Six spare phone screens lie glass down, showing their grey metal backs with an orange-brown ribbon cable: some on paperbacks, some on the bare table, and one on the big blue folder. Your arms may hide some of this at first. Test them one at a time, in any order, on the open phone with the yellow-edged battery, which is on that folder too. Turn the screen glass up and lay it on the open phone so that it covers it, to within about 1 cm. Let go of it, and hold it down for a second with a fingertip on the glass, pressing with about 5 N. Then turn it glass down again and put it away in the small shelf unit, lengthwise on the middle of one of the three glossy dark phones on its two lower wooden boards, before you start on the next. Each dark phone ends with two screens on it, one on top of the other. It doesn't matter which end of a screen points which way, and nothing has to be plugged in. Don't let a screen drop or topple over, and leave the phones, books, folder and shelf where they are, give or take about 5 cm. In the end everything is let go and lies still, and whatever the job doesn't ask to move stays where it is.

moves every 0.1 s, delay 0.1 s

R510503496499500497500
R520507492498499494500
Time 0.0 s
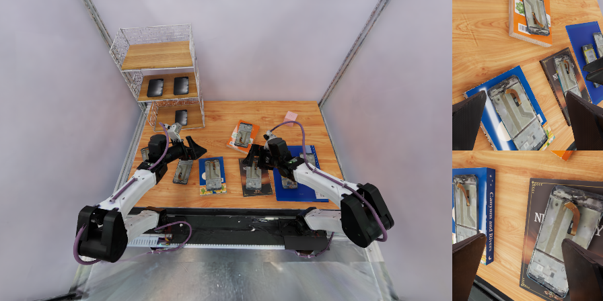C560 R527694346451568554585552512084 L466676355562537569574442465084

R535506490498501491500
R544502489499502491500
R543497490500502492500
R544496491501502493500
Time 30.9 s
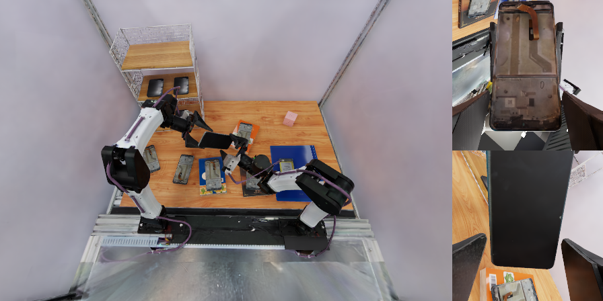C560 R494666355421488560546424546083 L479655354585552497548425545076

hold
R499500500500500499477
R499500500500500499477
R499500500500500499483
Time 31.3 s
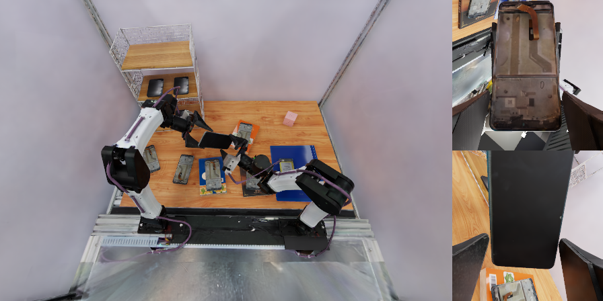C560 R494666355421488560546424546077 L479655354585552497548425545076

R499500500500499499486
R499501500500499499486
R499500500500499499486
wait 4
L500500500500500500514
L500500501500500500509
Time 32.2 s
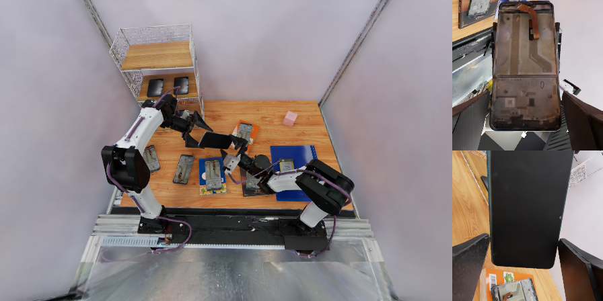C560 R494666355421488560546424546076 L479655354585552497548425545076

L500500501500500500508
R500498500
R500497500 L498500501
R501497500 L497500502501501501500
R504497498498501501490 L494502508
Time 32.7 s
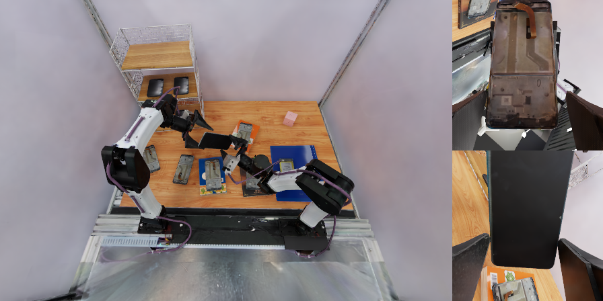C560 R494667355421490560545424546076 L479655354585552497548424545084

R506498495497502501490 L490504514
R513504493492505501490 L482518518501501503500
R519511490487509502490 L476532518500502505500
R517511490488508503490 L481532510499502505500
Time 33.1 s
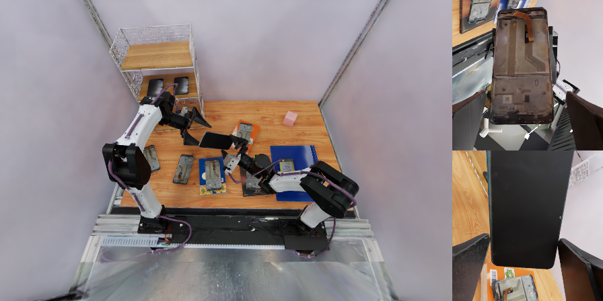C560 R495666355421492561544424547076 L477654357586552498547423543084

R521510493486512504490 L482538501497503506500
R524511496485514505490 L482542495496503506500
R526513496485515505490 L480546492494502507500
R530516494482518505490 L482544492493502506500
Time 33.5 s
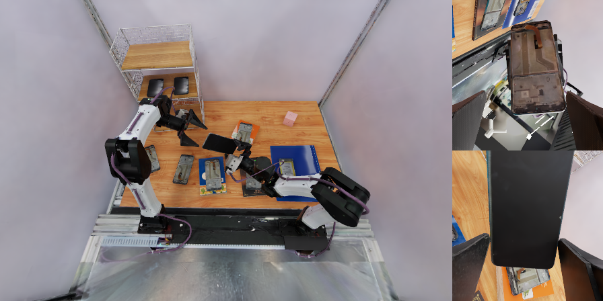C560 R500670352426502567547430554076 L471662360585552498548423543084

R533520494480520505490 L484538495493501506500
R537523491477522505490 L490527496495501505500
R541524490476524505490 L494520496496502505500
R542525489475524505490 L495517496496502505500
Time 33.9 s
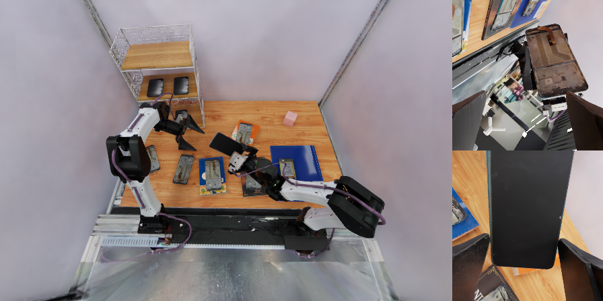C560 R507674350436513576556440558076 L468668359585553496548425546084

R541525488475524505490 L495517496496502505500
R540525488476524505490 L496516496496501505500
R538522487477524505490 L496515496496501505500
R535517488478524505490 L496515496496501505500
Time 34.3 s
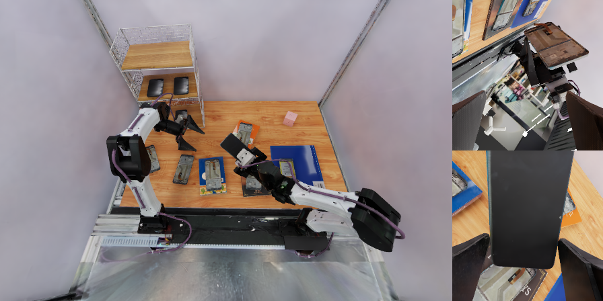C560 R518680346450531581567455558076 L468668359585553496549425546084

R533510489479524506490 L496514496496501504500
R531504491480524507490 L497512496497501503500
R531504491481524508490 L498508496497501502500
R533506491481524507490 L499502497
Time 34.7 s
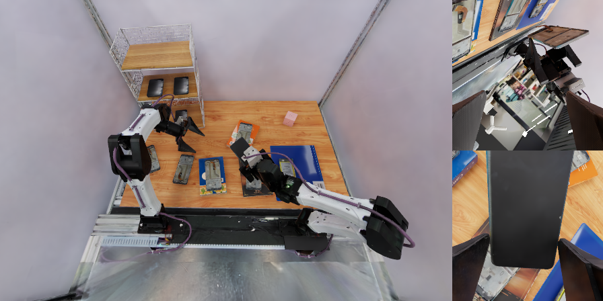C560 R527684341463548579577469555076 L467672359583556494552428547084

R534507491481525506490
R533506491482524506490 L500498500
R530505491482523506490 L500498501
R528505490482522506490 L500498501
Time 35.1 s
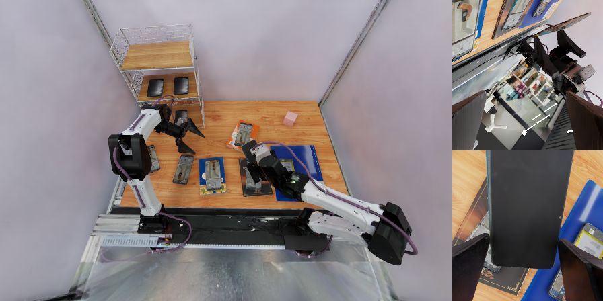C560 R537687337478563574588481543076 L467672358582556493553429548084

R526505489481521506490 L500498501
R525505489481521506490 L500498502
R524506489481520506490 L500498501
R524508489481520505490 L501498501
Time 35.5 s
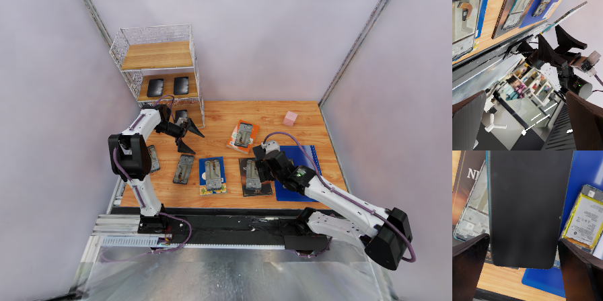C560 R546689334488576564595491528076 L467672358582556493552430548084

R523509489481519505490 L501498502
R520509497485518505490 L501498502
R516508504490517505490 L501498502
R508505507495512504490 L501498501
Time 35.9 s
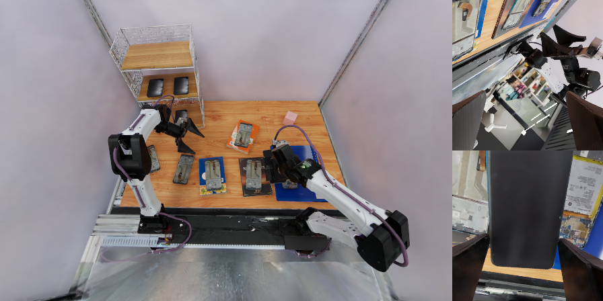C560 R555691331496586550599498512076 L467672358582556493552430548084

R503506507498508503490
R499506507500505502490
R500508507501505501490
R501511508501505500490
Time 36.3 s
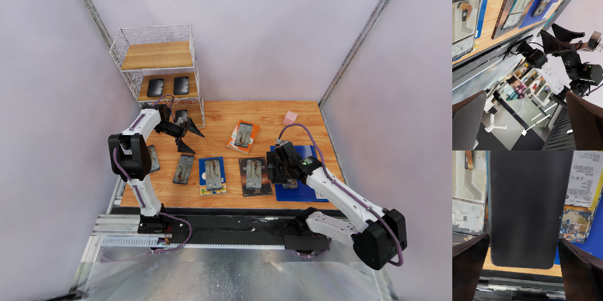C560 R557693331497589546600500506076 L467672358582556493552429548084

R502511508501505500490
R502513506501504500490
R503515503500504499490
R503515502500504499490
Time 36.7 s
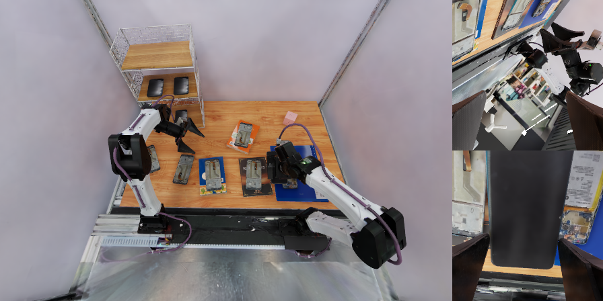C560 R557694331497589546600501504076 L467672358582556493552429548084

R502512503500504499490
R501510505501504499490
R501509505501503499490
R501508505501503500490
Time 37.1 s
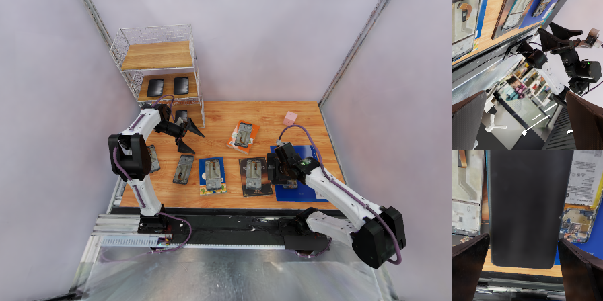C560 R557696330498590544600500504076 L467672358582556493552429548084

R502508506501504500490
R502508505501503500490
R501507505501503499490
R501504504
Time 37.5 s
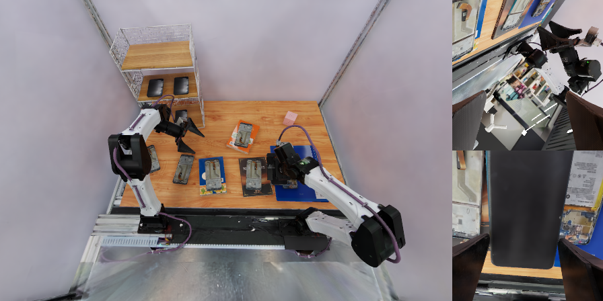C560 R557697331498590544600500503076 L467672358582556493552429548084

R501501503
R503499503
R503499501
R503500500
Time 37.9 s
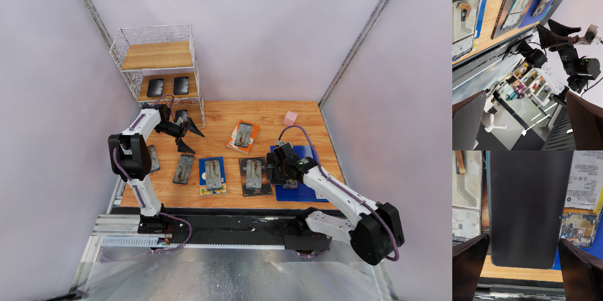C560 R557698331499589545600501501076 L467672358583556493552429548084

hold
hold
hold
hold
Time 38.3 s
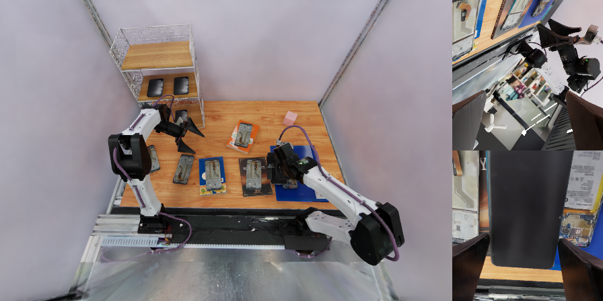C560 R558698332500589546600500501076 L467672358583556493552429548084

hold
R505500498499497499490
R509501497499494499490
R522501496499493498490
R531501495500492499490
R534500498502495500490
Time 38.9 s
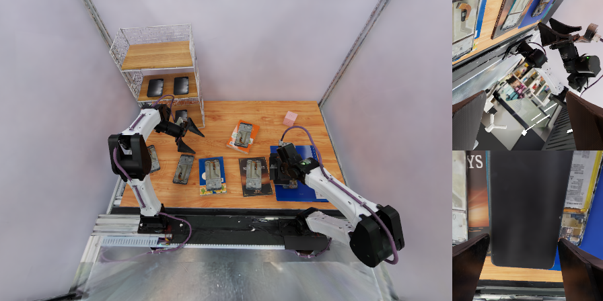C560 R561699332502589545600498501076 L467672358583556493552429548084

R532501501503497501490
R517501503502496501490
R507506505502495502490
R499510507503495503490
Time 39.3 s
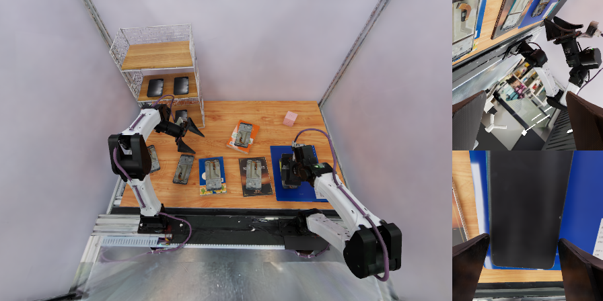C560 R575699331506589546600495496076 L467672358583556493552429547084

R498516505502496503490
R497517504502497503490
R494512505502496503490
R493510505502496503490
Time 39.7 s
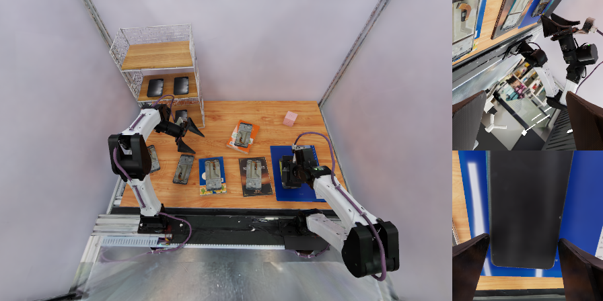C560 R576704330506588546600495496076 L467672358583556493552429547084

R493508505501496503490
R494509504501496503490
R494507503500496503490
R494506502500496503490
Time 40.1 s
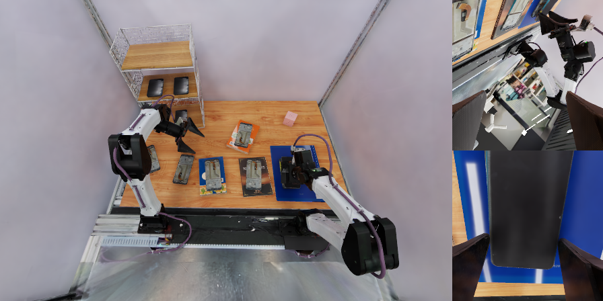C560 R576707330506588546600495496076 L467672358583556493552429547084

R493506502500496502490
R493506502500496502490
R494506501499496502490
R495504501499496502490
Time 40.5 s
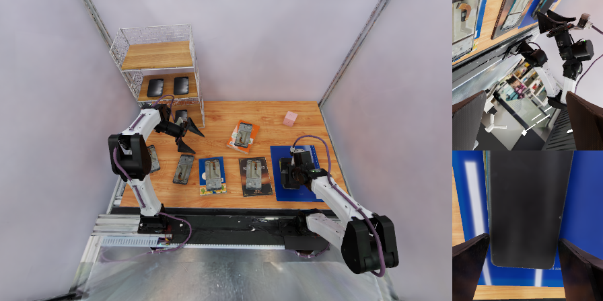C560 R576709330506589546600495497076 L467672358583556493552429547084

R495502502500496502490
R495501502500497502490
R494501501500497503490
R494500502500497503490
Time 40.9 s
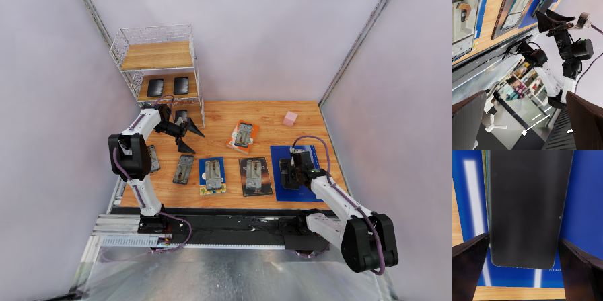C560 R576710330506589545600495497076 L467672358583556493552429547084

R495500502500497502490
R495500502500497502490
R496500501500497502490
R497500501
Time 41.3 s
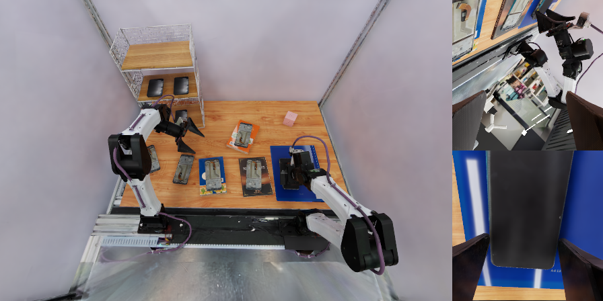C560 R575710330504589545600497498076 L467672358583556493552429547084

R498499501
hold
hold
hold
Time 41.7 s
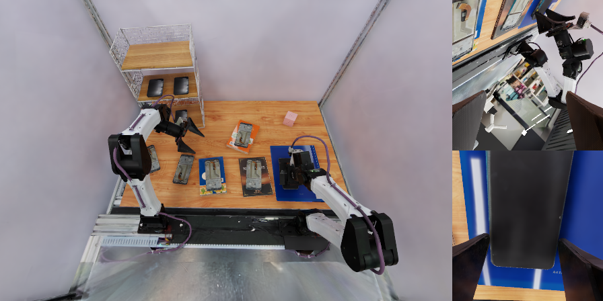C560 R574710330502589545600498500076 L467672358583556493552429547084

hold
R501499500500501499514
R501499500500501499509
R501499500500501499508
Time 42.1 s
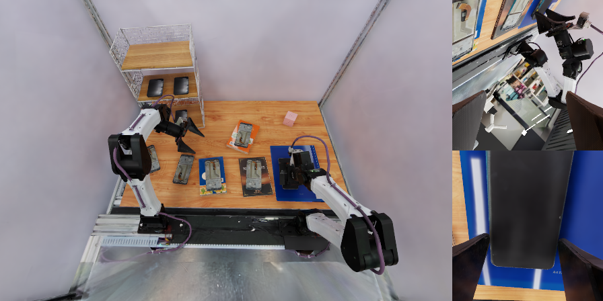C560 R574710330502589545600498500079 L467672358583556493552429547084

R502499500
R501492501
R501484502501501500500
R500475502
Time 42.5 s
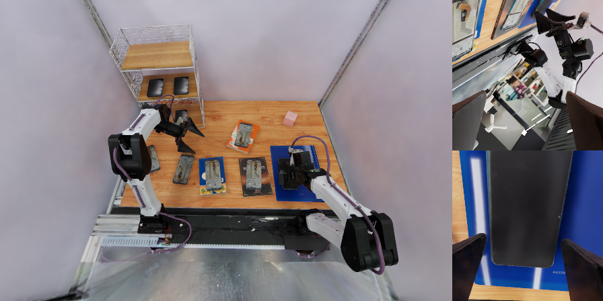C560 R574710330502589545600498500083 L467672358583556493552429547084

R499467502
R493469507503502499500
R489476510502504498500
R479491515502503499500
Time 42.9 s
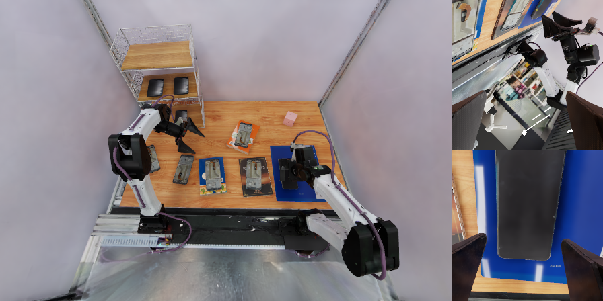C560 R573702333502587549600498500083 L467672358583556493552429547084

R474501519502504500500
R480504517502504500500
R482505518504504500500
R484505518505503501500
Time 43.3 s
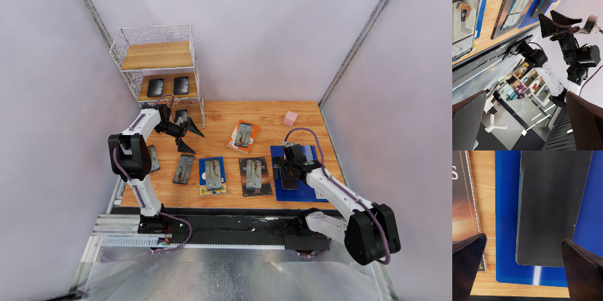C560 R567704335503588547600497501083 L467672358583556493552429547084

R488502516505502501500
R493506511503501501500
R498508506
R500509503
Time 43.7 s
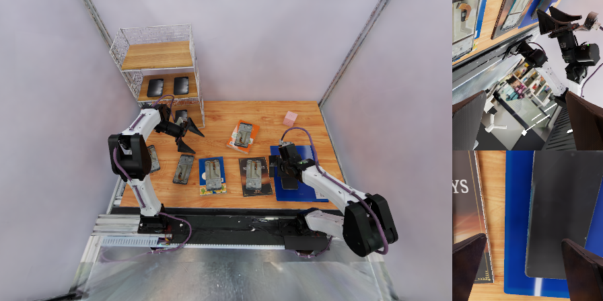C560 R563706339502587549600497501083 L467672358583556493552429547084

R501513497499502499500
R502514493497502499500
R503513492496502499500
R503513490496501499500
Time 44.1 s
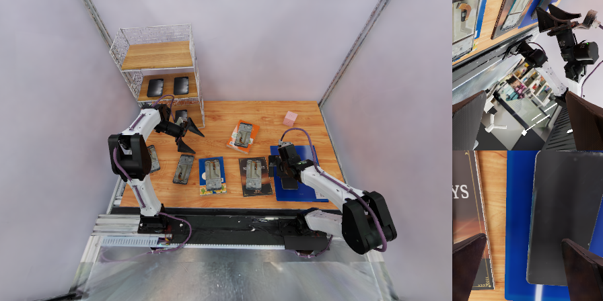C560 R563708339502587550600498500083 L467672358583556493552429547084

R502511491496501499500
R502511490496501499500
R502511490496501499500
R502510490496501499500
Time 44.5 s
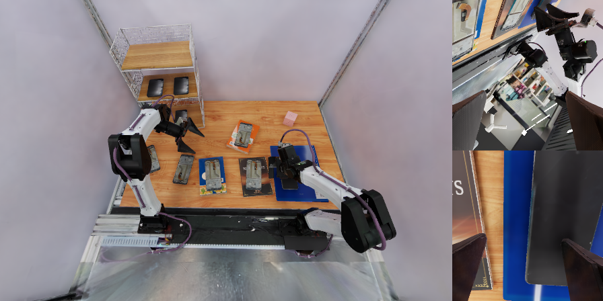C560 R564709338502588548600497500083 L467672358583556493552429547084

R502509491496501499500
R501507493497501499500
R501507493497501500500
R501507493497501500500
R501507493497501500500
R501506493497501500500
R501506493497501500500
R501506493497501499500
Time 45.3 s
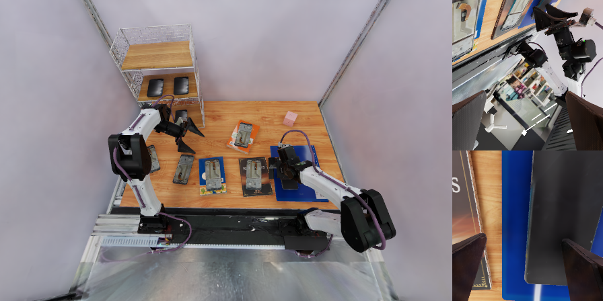C560 R564710337503588547600497500083 L467672358583556493552429547084

R501506493497501499500
R501506493497500499500
R501506493497500500500
R501506493497500500500
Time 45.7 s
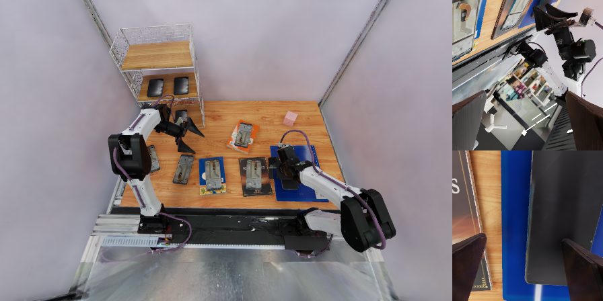C560 R564710337503588547600497499083 L467672358583556493552429547084

R501506493497500500500
R501506493497500500500
R501506493497500500500
R501506493497500500500
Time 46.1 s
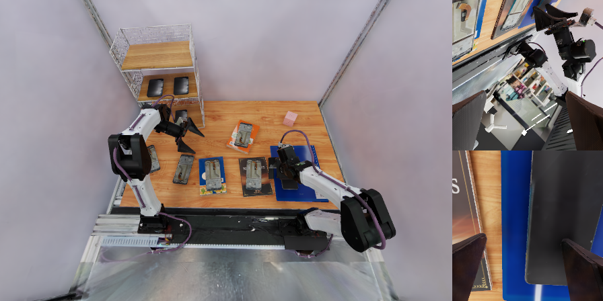C560 R564710337503588547600497499083 L467672358583556493552429547084

R501506493497500500500
R501506493497500500500
R501506493497500500500
R501506493497500500500
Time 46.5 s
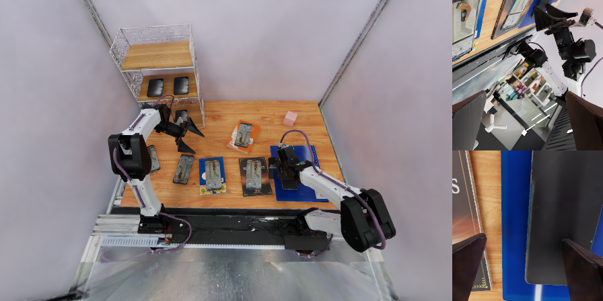C560 R564710337503588547600497499083 L467672358583556493552429547084

R500505494
R500504495
R501504495
R501504495
R500504495
R500504495
R500504495
R501504495
R500504495
R500504495
R500503497499500500500
R500501499
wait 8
R500500501500500500500
R500499502501500500500
R500499502
R500499502
R500499502
R500499502
R500499502
R500499502
R500499502
R500499502
R500498503
R500498504502500500500
R500498504
R500498504
R500498503
R500498503
R500498503
R500498503
R500498503
R500498502
hold
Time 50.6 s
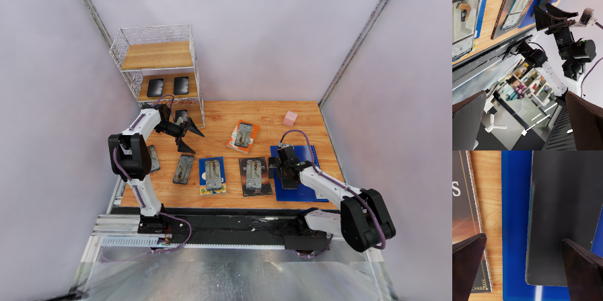C560 R564710338503587549600497499083 L467672358583556493552429547084

hold
hold
R501499499
R501500498499500499500
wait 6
R500501498
R500502497
R500501497
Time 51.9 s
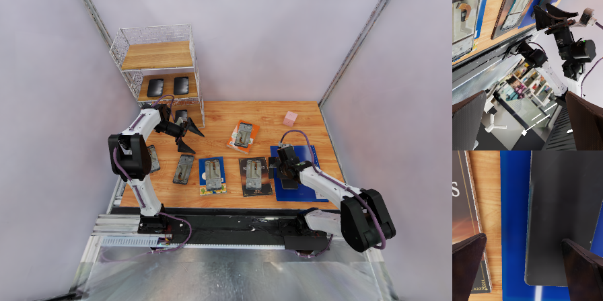C560 R564710338504587549600496499083 L467672358583556493552429547084

R500501498
R500501498
R500501498
R500501498
R499501498
R500501498
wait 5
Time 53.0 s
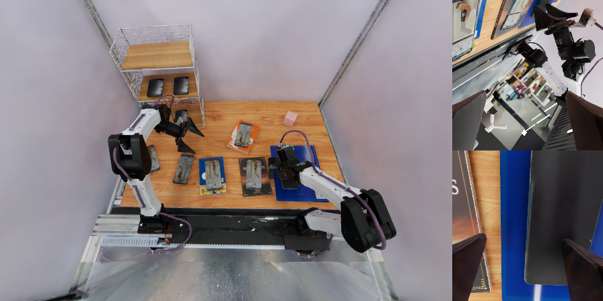C560 R564710338504587548600496499083 L467672358583556493552429547084

hold
R500502499499500501500
R500502498
R500502498
R500502498
R499502498
R499502499
R499502499
R499502498
R499502499
R499502498
R499502499
R499502499
R500502499
R500502499
R499502499
R499501499
R499501499
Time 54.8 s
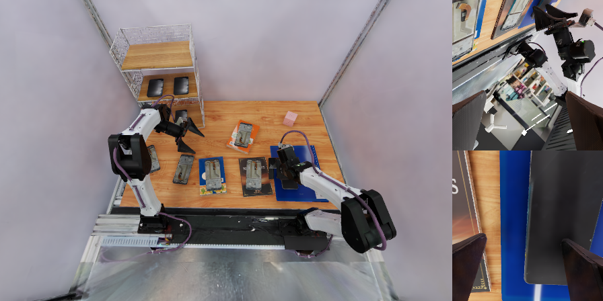C560 R564710337504587548600496499083 L467672358583556493552429547084

hold
hold
hold
hold
